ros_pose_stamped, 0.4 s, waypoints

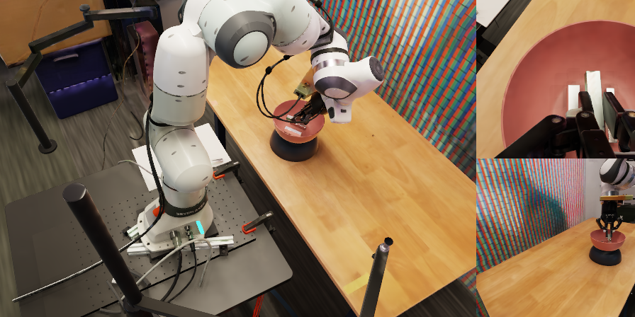R 431 137 134, -32 46 -83, 81 59 2, 12. Camera -118 -618 1079, 25 56 -79, 91 -41 0
pose: {position: {x: 0.4311, y: 0.1371, z: 0.1341}, orientation: {x: -0.430, y: -0.855, z: -0.138, w: 0.256}}
gripper: {position: 0.0122}

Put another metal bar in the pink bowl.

pose: {position: {x: 0.4418, y: 0.1330, z: 0.1070}, orientation: {x: -0.440, y: -0.852, z: -0.132, w: 0.253}}
gripper: {position: 0.0000}
